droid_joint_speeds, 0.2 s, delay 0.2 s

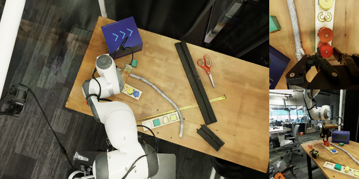R joints -6 28 19 -110 -11 136 -47, 609 134 68, 0 0 -100, -91 41 1, 36. Camera 332 -14 1374, 17 1 -99, 6 -100 0

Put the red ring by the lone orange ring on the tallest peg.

[-0.02, -0.05, 0.02, 0.01, 0.04, -0.07, -0.03, 0.32]
